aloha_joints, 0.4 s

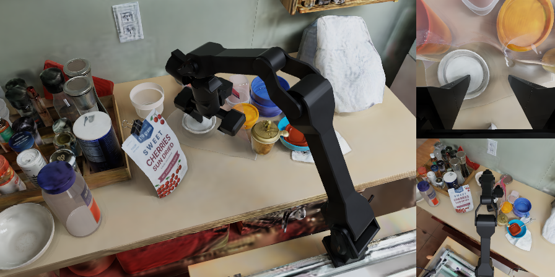R joints 29 127 99 -61 11 79, 392 181 30, 12 -16 -98, -77 -64 1, 71. Camera -194 347 712, 62 -16 -77, -25 -97 0
[0.508, 2.220, 1.736, -1.062, 0.194, 1.385, 0.83]

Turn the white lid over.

[0.506, 2.212, 1.729, -1.057, 0.192, 1.384, 0.72]
